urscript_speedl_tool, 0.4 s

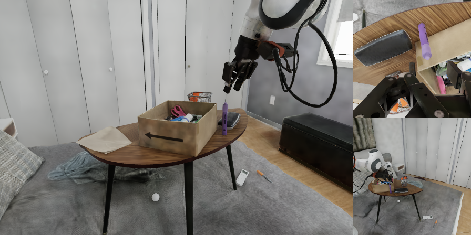R 180 132 695, -23 93 30, -79 0 -62, 48. Camera 304, -1 31 95, 100 3 0

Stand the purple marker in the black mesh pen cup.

speedl(in_tool([-0.002, 0.001, 0.069, -0.05, 0.00, -0.13]), a=5)
rq_move(114)
